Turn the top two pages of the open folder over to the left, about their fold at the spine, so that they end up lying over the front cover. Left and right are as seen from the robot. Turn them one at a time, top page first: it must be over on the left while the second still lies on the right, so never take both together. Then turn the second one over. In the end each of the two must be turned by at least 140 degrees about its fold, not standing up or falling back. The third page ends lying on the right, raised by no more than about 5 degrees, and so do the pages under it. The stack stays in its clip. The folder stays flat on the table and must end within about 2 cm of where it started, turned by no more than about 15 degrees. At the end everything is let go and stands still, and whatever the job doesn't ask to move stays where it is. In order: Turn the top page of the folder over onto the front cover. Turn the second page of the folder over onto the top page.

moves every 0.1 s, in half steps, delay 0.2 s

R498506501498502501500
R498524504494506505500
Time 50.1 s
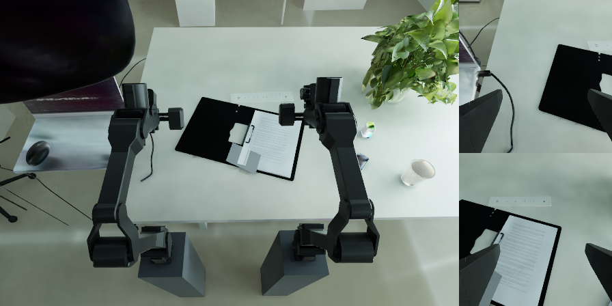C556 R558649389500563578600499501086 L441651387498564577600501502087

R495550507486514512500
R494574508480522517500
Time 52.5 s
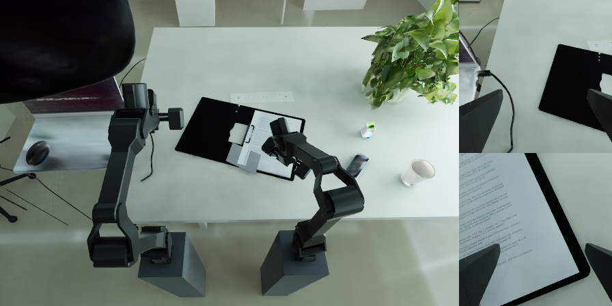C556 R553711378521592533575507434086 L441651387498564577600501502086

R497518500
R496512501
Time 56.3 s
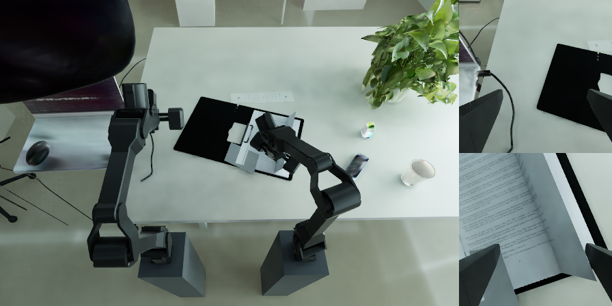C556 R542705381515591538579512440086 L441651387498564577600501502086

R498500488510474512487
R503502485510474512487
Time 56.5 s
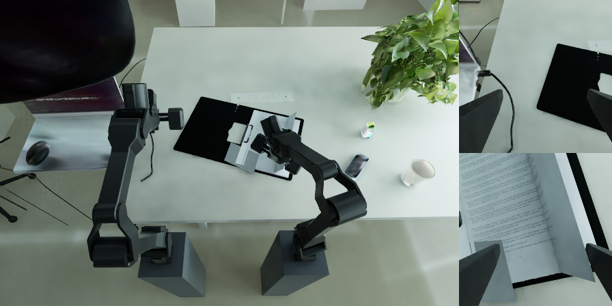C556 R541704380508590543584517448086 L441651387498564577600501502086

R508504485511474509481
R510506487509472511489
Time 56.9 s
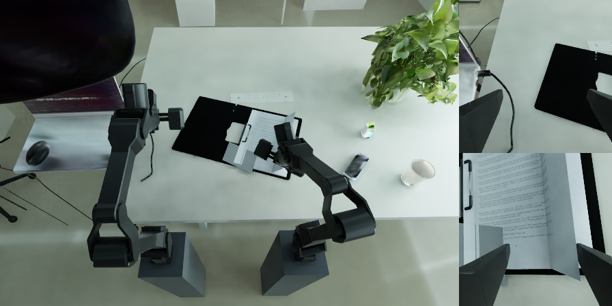C556 R542705378492587549590528466058 L441651387498564577600501502086

R510504494500500500490
R512504495500500500490
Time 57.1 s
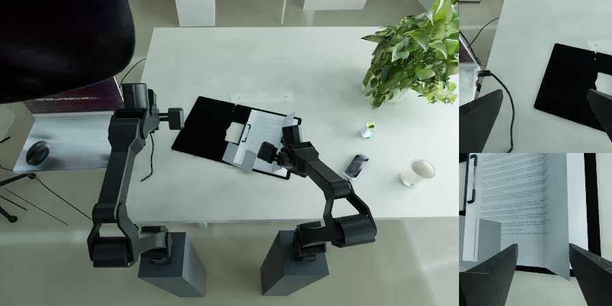C556 R543705377486585550591531472040 L441651387498564577600501502086

R512504495500500500478
R512506495500500500493
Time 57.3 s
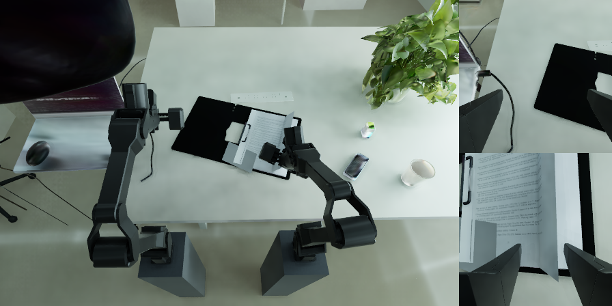C556 R544706376487585550591531471035 L441651387498564577600501502086

R510500497500500500493
R510498497500500500482
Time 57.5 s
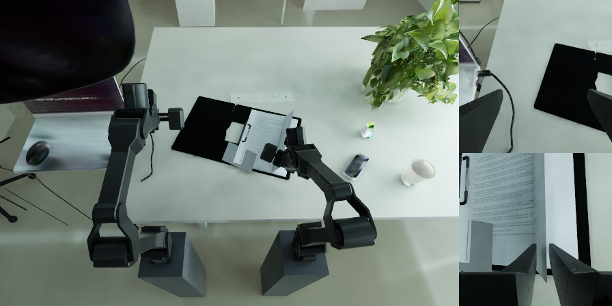C556 R546706376487585550591531471018 L441651387498564577600501502086

R510498497
R506500498500500500496
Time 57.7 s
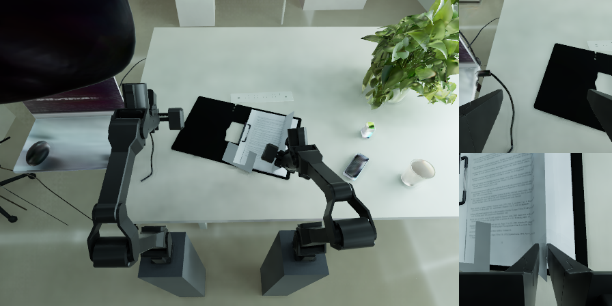C556 R546706376487585551591531471004 L441651387498564577600501502086

R499502498
R497498500
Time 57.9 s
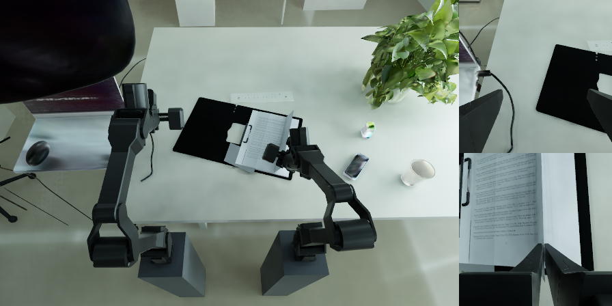C556 R547706376486585551590531471001 L441651387498564577600501502086

R499496498
R500486497
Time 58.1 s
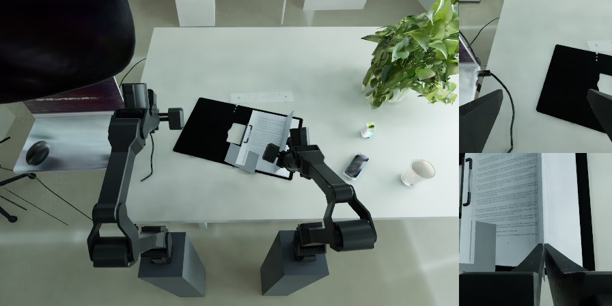C556 R547706376486585551591532472001 L441651387498564577600501502086

R499476498
R498474501
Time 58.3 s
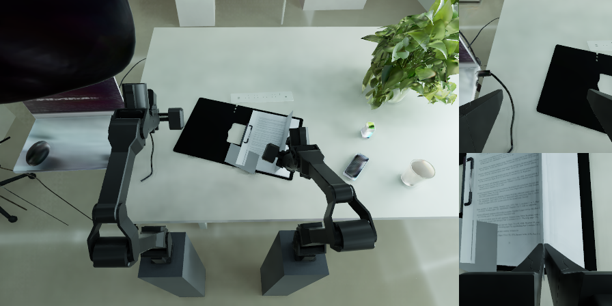C556 R547705376486585551591531472000 L441651387498564577600501502086

R500488500
hold
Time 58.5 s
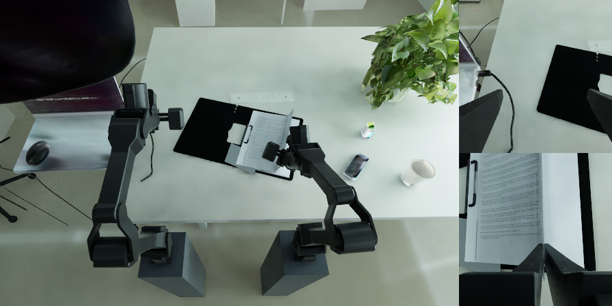C556 R547703375486585551591531472000 L441651387498564577600501502086

hold
hold
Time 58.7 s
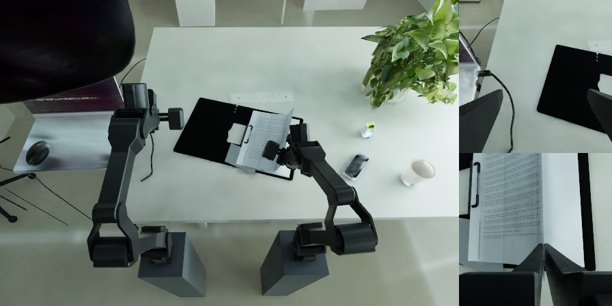C556 R547701376486585550591531472000 L441651387498564577600501502086

R497490500 L496500495
R491478502500500497500 L491500492
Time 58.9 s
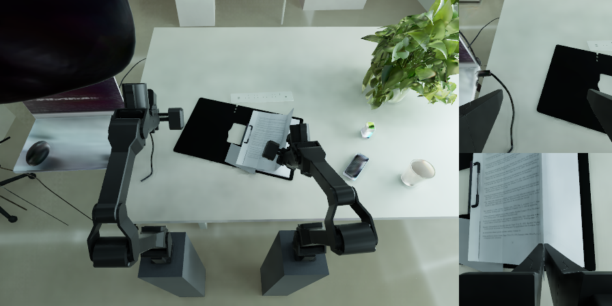C556 R547701376486585550591531472000 L441651387498564577600501502086

R488470505 L488500489
R488470505499500496500 L488502489
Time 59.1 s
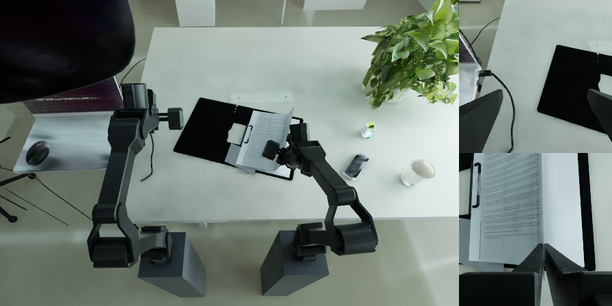C556 R546701376486585550591531472000 L441651387498564577600501502086

R494482502 L494502492
R491484502 L495502494
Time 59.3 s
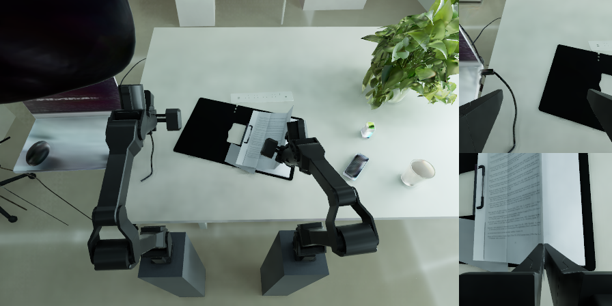C556 R545697376488586550591529472000 L439651386498564577600501502086

R487480503500500497500 L495502494
R483476504499500496500 L492500491
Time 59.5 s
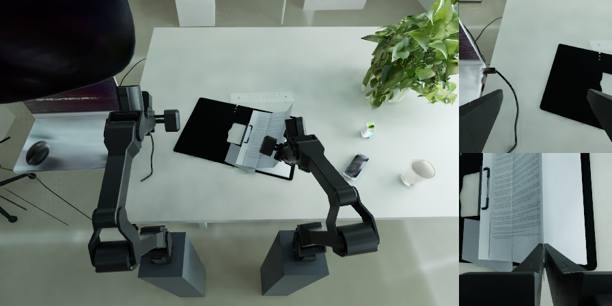C556 R544695376489586550592529472000 L439651385498564577600501502086

R484476506 L492502491
R484476506497500497500 L492502494
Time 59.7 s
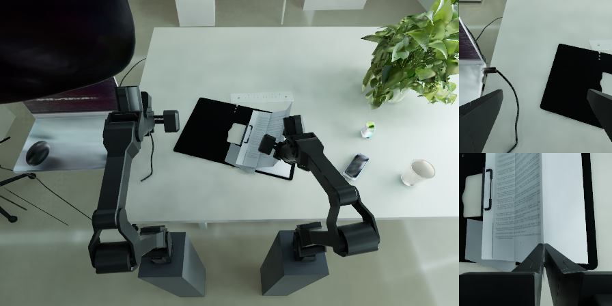C556 R543693377490586550592527472000 L438651385498564577600501502086

R483478504 L492502494
R481478506499502496500 L494500492
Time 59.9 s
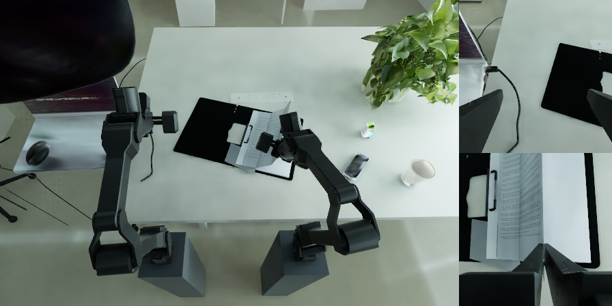C556 R542692377490586550592526472000 L437651384498564577600501502086

R480480507499502496500 L494500492
R480482507499500496500 L494502492
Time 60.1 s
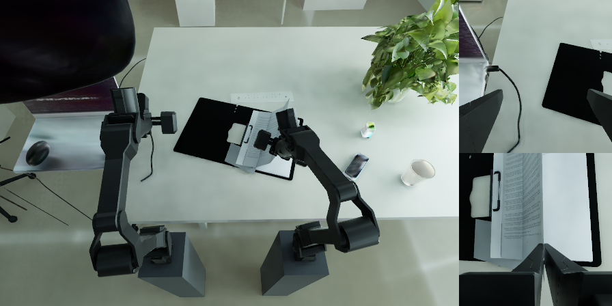C556 R540689378491587549593525472000 L437651383498564577600501502086

R478482508 L492502494
R478482505499500496500 L492502494
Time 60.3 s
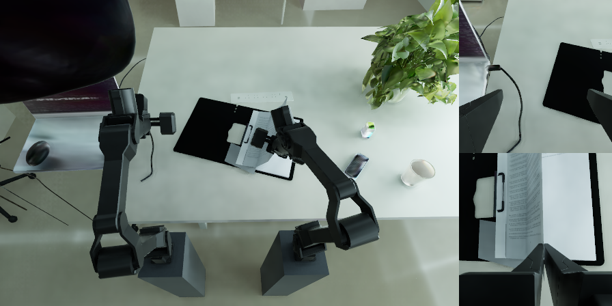C556 R538687378493587549593524471000 L436651383498564577600501502086

R477480507 L494502492
R485486504 L495502494
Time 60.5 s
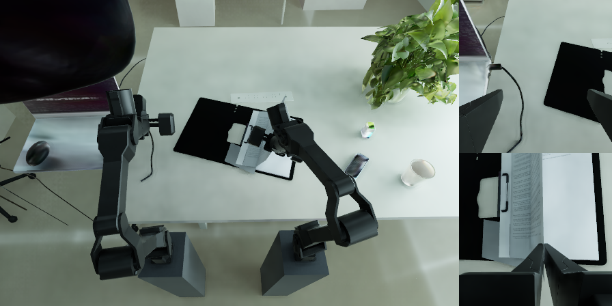C556 R535685379494587548593522471000 L435651382498564577600501502086

R484490506497500497500 L495500494
R480490507 L495502494
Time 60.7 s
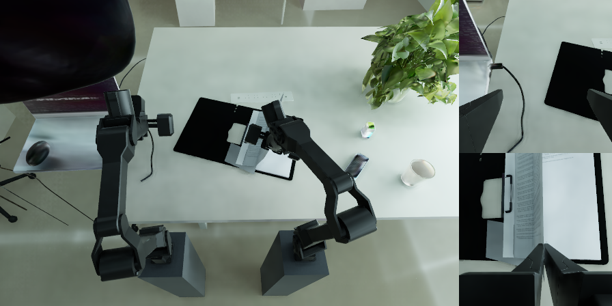C556 R533683380495587548593521471000 L434651381498564577600501502086

R472486508499500496500 L494502492
R474486506 L492502494
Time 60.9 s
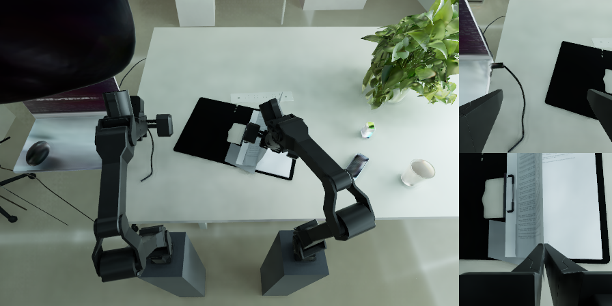C556 R532682380496588547594520471000 L434651381498564577600501502086

R475488508499500496500 L491502492
R474486509499500496500 L494500492
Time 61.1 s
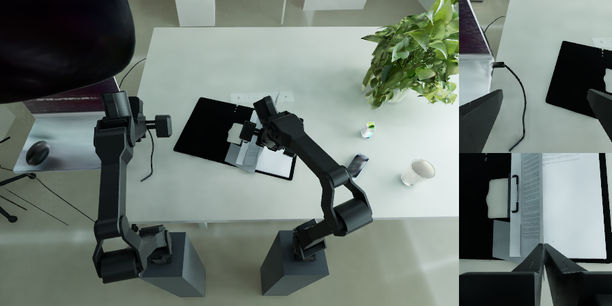C556 R529681381497588547594518471000 L433651380498564577600501502086

R480490507 L495502494
R480494507497502497500 L497502497
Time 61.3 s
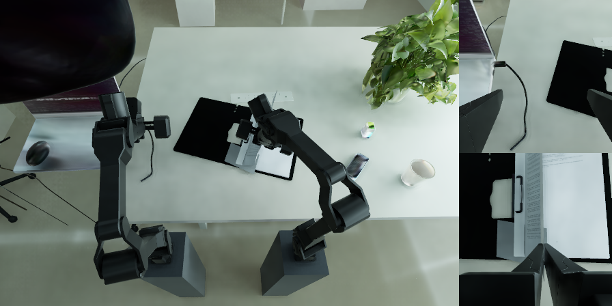C556 R526680382499588547594517471000 L432651379498564577600501502086

R477494507
R472494508499500496500
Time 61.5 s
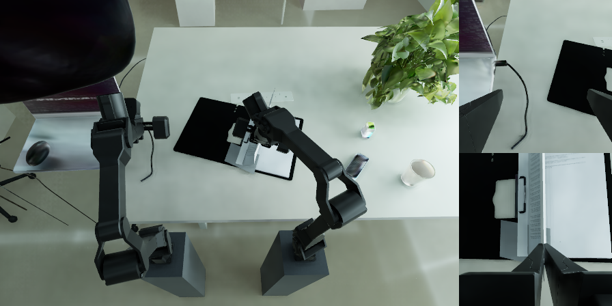C556 R524679383500589546594516471000 L432651379498564577600501502086

R471494509
R472496508499500496500
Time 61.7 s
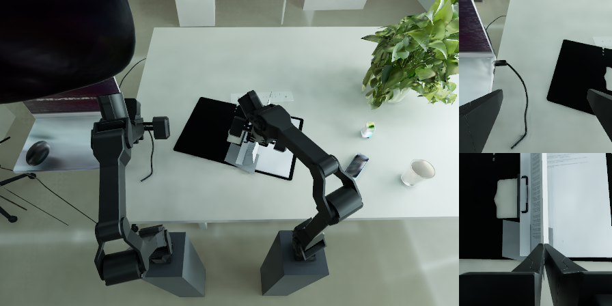C556 R522678383501589546594514470000 L432651379498564577600501502086

R471494509
R480494507499500496500
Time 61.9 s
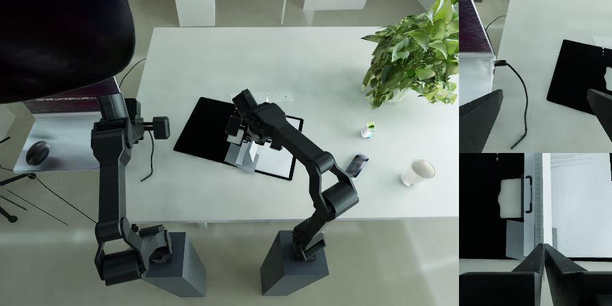C556 R519678384502589546595513471000 L432651379498564577600501502086

R480498507
R475502508499500496500
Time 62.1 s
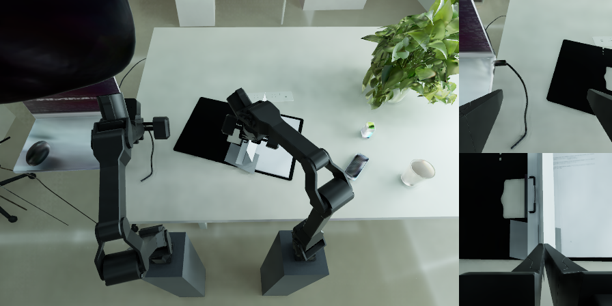C556 R517677385503589546595512470000 L432651379498564577600501502086

R472504510
R471502509499500496500
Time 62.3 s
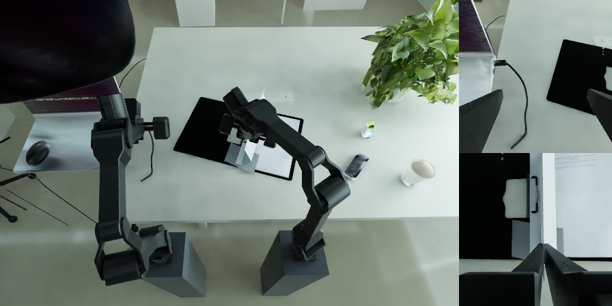C556 R515677385504589545595511470000 L432651379498564577600501502086

R472502508
R474502509497500497500
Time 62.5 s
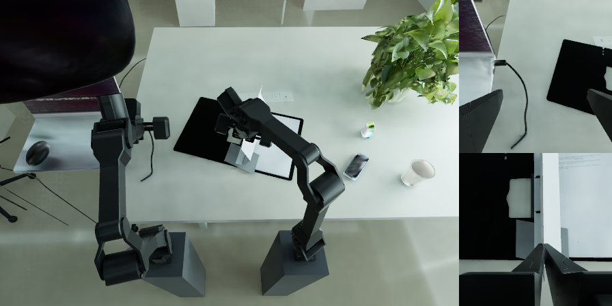C556 R511678387505589545595509470000 L432651379498564577600501502086

R480502507
R480506507499500496500
